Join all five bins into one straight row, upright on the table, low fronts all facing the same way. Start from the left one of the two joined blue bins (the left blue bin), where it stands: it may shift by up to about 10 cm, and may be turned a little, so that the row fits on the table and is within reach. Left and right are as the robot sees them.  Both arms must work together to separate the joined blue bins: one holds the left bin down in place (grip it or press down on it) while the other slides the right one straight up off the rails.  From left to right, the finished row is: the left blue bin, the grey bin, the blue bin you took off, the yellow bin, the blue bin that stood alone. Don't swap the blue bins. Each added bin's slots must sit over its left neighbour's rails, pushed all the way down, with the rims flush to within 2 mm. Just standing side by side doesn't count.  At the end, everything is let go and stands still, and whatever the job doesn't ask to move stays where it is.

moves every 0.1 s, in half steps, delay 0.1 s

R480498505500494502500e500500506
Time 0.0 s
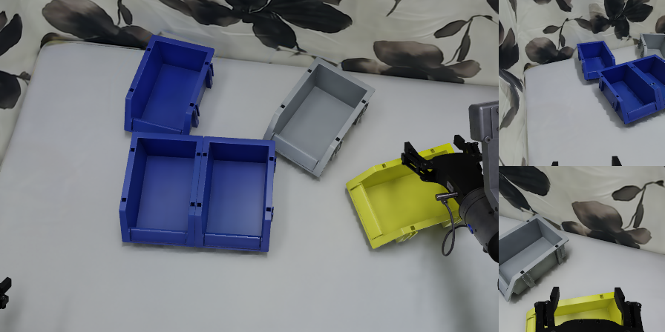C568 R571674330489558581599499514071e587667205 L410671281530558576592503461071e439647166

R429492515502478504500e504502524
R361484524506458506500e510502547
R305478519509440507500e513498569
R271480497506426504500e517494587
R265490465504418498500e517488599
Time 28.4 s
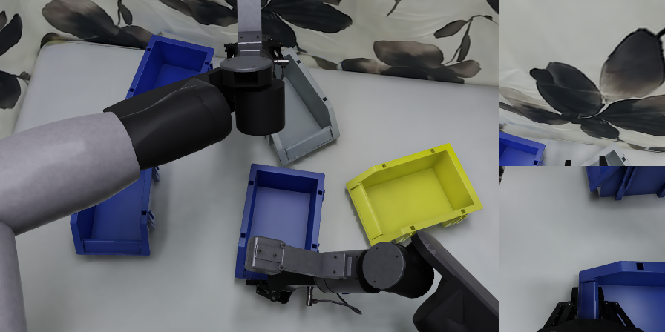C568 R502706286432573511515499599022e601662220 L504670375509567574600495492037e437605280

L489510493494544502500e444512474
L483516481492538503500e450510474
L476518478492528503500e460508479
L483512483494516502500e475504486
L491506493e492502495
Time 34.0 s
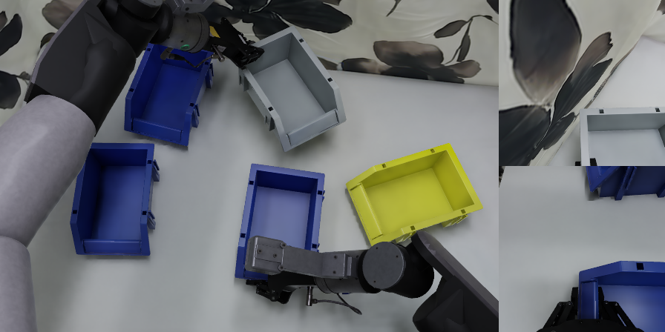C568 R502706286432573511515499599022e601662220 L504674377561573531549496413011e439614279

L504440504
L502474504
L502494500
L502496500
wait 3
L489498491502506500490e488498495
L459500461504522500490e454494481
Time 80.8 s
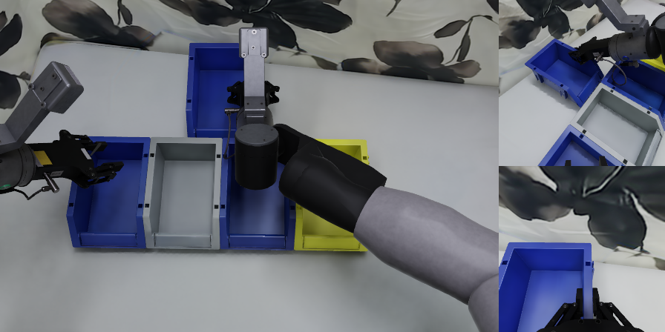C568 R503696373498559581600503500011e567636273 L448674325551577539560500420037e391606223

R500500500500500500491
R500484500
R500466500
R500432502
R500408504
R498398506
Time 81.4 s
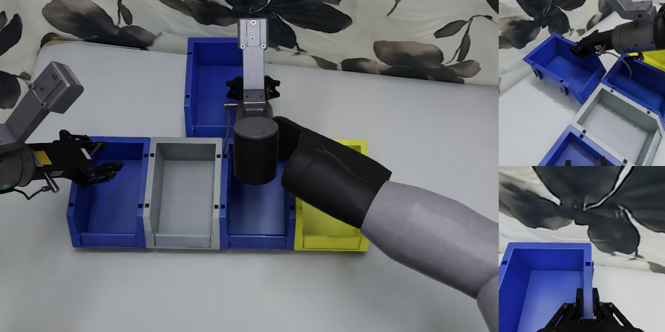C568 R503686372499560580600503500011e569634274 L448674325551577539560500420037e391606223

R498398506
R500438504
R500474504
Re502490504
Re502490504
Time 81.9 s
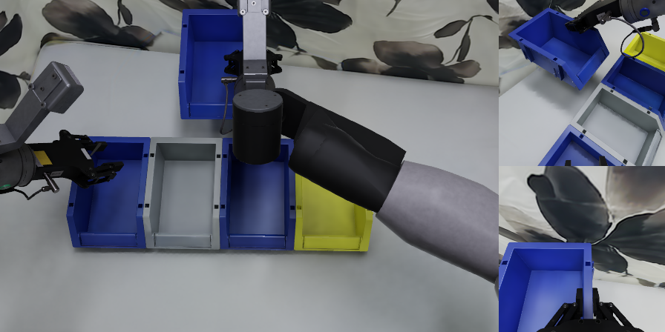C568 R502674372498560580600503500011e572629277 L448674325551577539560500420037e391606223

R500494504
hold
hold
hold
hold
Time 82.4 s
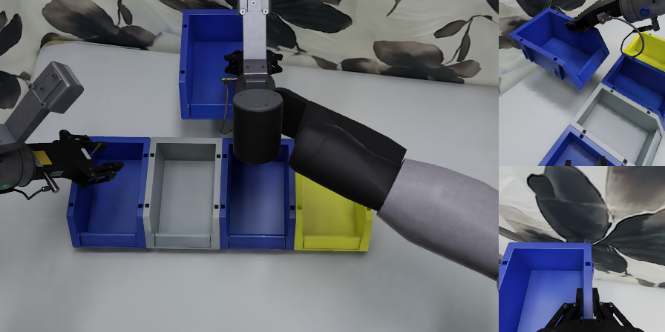C568 R502673373498559581600503500011e573628277 L448674325551577539560500420037e391606223

hold
hold
R523482486
R544462473
R535470483
R512488495
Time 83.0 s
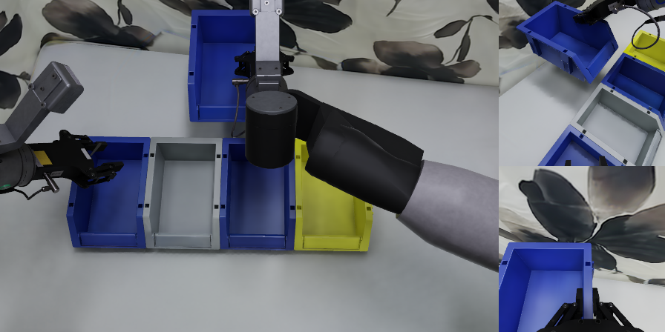C568 R508668370499559581600503499011e578628277 L448674325551577539560500420037e391606223

hold
hold
hold
R496502496e502504498
R487506487498494506491e503516492
R472512476497488512491e509534481
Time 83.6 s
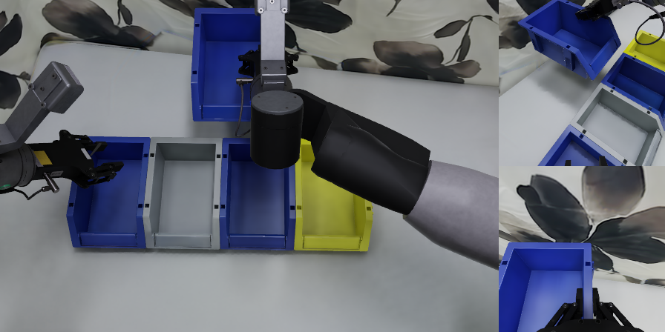C568 R507668369496559581600505501011e580631275 L448674325551577539560500420037e391606223

R467518464493486517491e510550469
R467518456494484521491e513562459
R474512454494484525491e516570447
R493506454496488526491e519576432
R515502457498492526491e522580420
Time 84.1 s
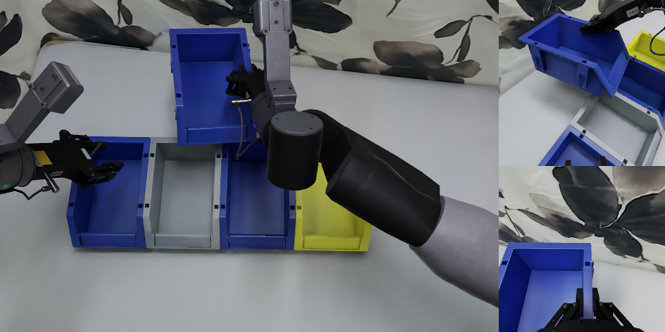C568 R500669359474558577596523515011e584644264 L448674325551577539560500420037e391606223

R543502459500494524491e525578406
R578504464501500518491e528572396
R608508466503506512491e528562386
R632512462502510506491e529552379
R653522454502512498491e529540374
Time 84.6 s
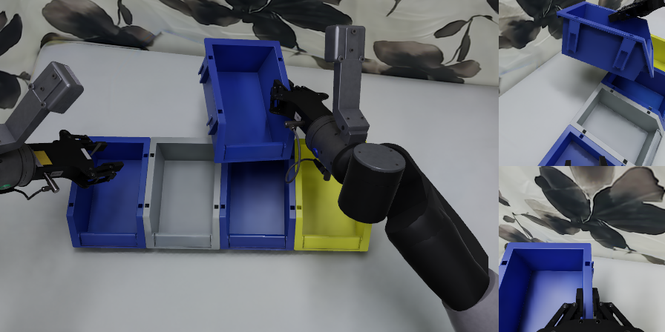C568 R520667351467551579593534516011e590660240 L448674325551577539560500420037e391606223

R665526448501514492491e529528374
R668528437499516486491e527516376
R663526430499516480491e525504384
R651522427496514476491e524494392
R635518426494512474491e521488406
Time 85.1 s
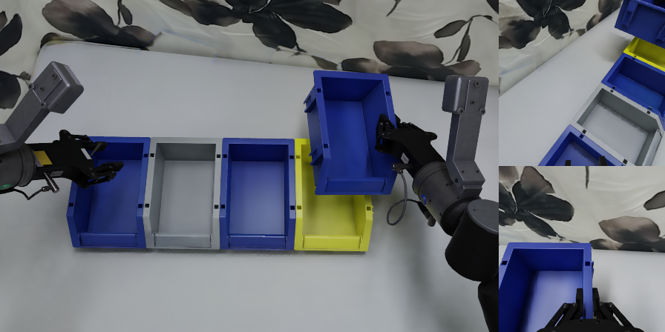C568 R562672336485554583598519505011e596664212 L448674325551577539560500420037e391606223

R617512431494510476491e518484420
R592508439493508481491e515484435
R567504453493506484491e511486453
R536500473497502492491e506492473
R513500489e503496488
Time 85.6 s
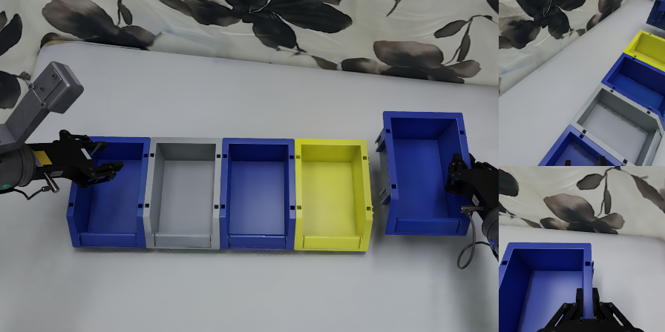C568 R583673323499559581600504499011e600662197 L448674325551577539560500420037e391606223

R504502496
hold
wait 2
R496516502e500498496
R494550502e505494486
R492564499e507492483
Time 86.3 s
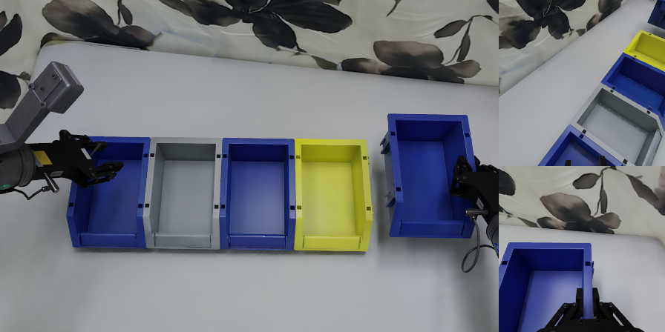C568 R583676324499558582600504498011e600661195 L448674325551577539560500420037e391606223

R495542492e503496490
R498514496
hold
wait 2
R494502498
R488504499
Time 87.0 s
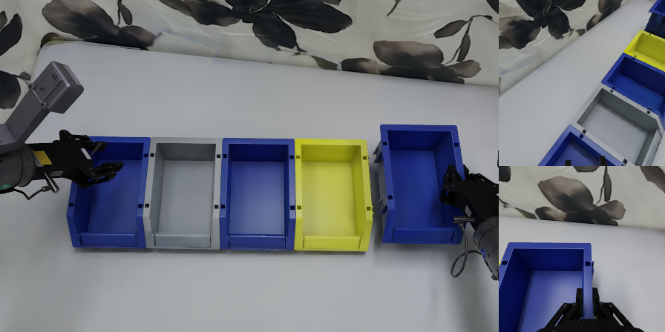C568 R582682323499559581600504499011e601660193 L448674325551577539560500420037e391606223

R486506497
R490506499
R494506500
R496508500
R498510500
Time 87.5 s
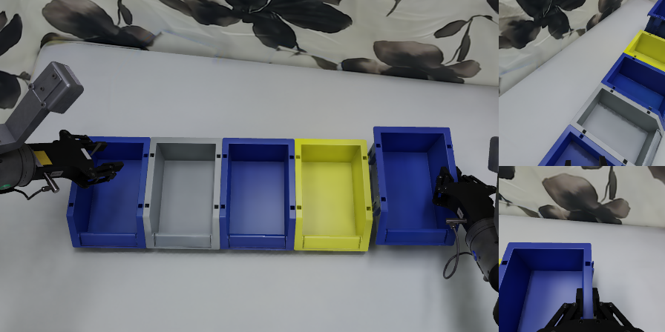C568 R580683323499559581600504499011e600660193 L448674325551577539560500420037e391606223

R498512498
R500514498
R500514500
R500516500
R500510500
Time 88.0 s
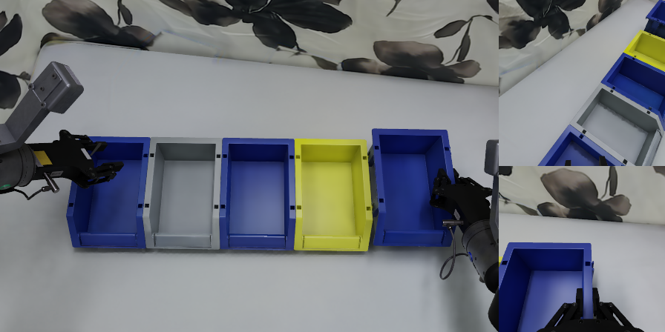C568 R580686323499559581600504498011e600660192 L448674325551577539560500420037e391606223

R500504498
hold
hold
R498508500
R498516500500500498491
R500522500
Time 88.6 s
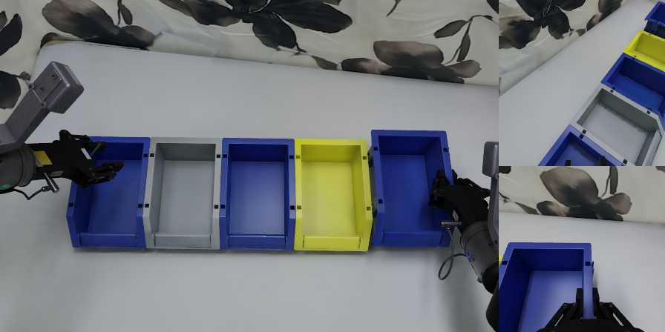C568 R580688323499559581600503498011e600660192 L448674325551577539560500420037e391606223

R500524498500500496491
R500518498
R500520496
R500522498
R500526498498500498491
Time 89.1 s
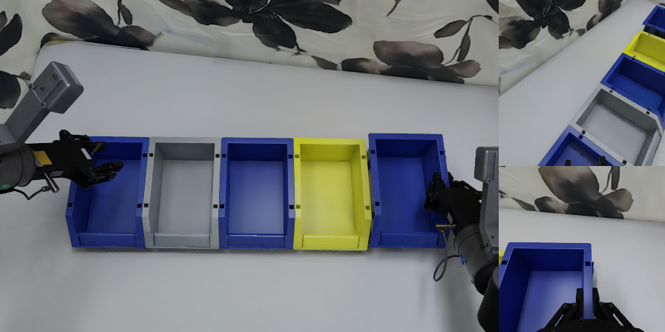C568 R580691323500558582600502498011e600660192 L448674325551577539560500420037e391606223

R502528498
R502522496498500496491
R502520496498500494491
R502522498498500494491
R502518498
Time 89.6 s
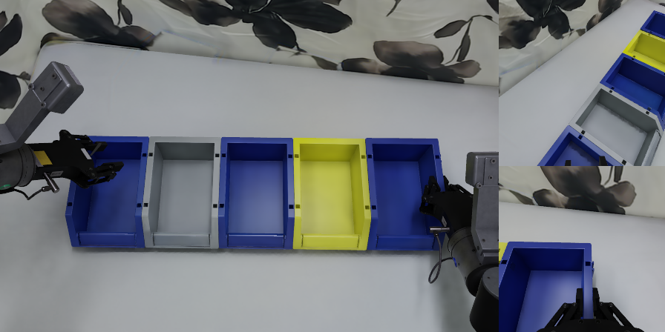C568 R579695323502558581600499499011e600660192 L448674325551577539560500420037e391606223

R502518498498500494491
R502522496497500492491
R502520496
R502518494
R503518492
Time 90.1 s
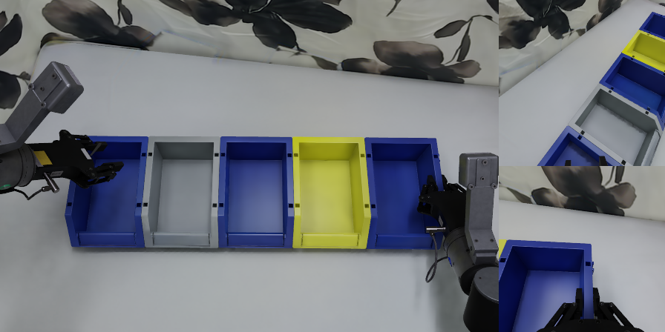C568 R579696324503557582600496499011e601660192 L448674325551577539560500420037e391606223

R503518492
R503518492
R503518492
R503518492
R503518492
R503518492
R502512494496500500514
R500506498498500500508
R502506498498500500508
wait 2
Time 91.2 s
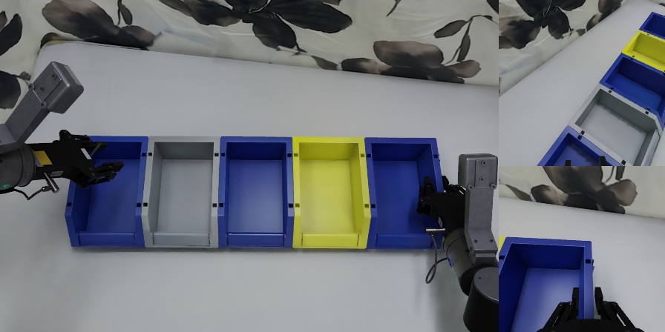C568 R579697324503558582600496499020e601660192 L448674325551577539560500420037e391606223

hold
hold
R500452500499502508518
R500404498497502516518
R517372507503502510511
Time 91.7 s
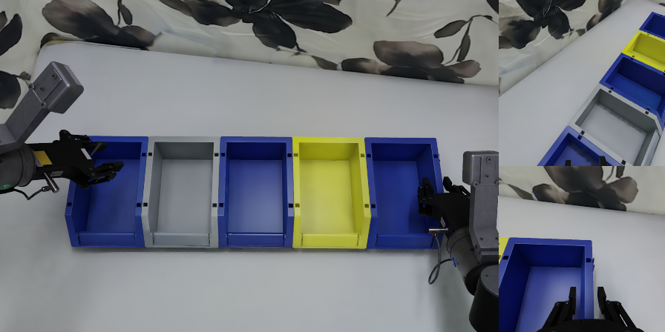C568 R579689323500560580600502499036e600660193 L448674325551577539560500420037e391606223

R535376507
R527424506
R511468507e510498505
R500498500e510496499
hold
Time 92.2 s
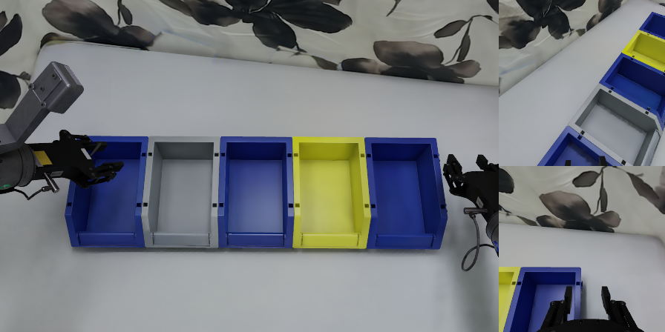C568 R583674324500559581600503498038e600661197 L448674325551577539560500420037e391606223

hold
hold
hold
hold
hold
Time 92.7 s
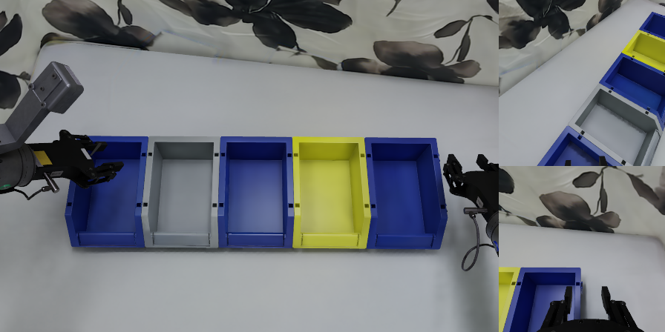C568 R583674324500559581600503498038e601661197 L448674325551577539560500420037e391606223

hold
hold
hold
hold
hold
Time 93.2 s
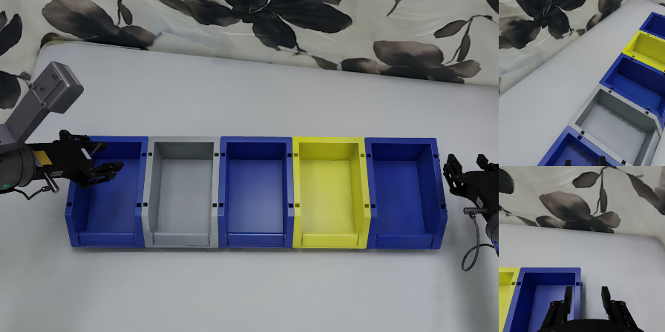C568 R583674324500559581600503498038e601661197 L448674325551577539560500420037e391606223

hold
hold
hold
hold
hold
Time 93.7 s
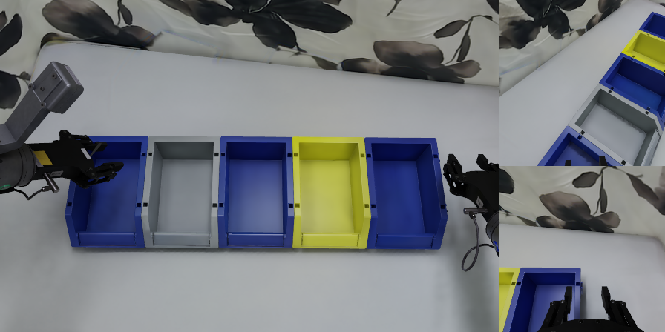C568 R583674324500559581600503498038e601661197 L448674325551577539560500420037e391606223

done
